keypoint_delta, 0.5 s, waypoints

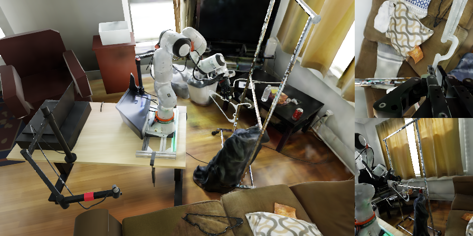R 361 985 1185, 21 55 -81, -47 78 41, 6. Camera 1560, 0 70 72, 100 0 0

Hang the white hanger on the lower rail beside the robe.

R537655617566421503590419491
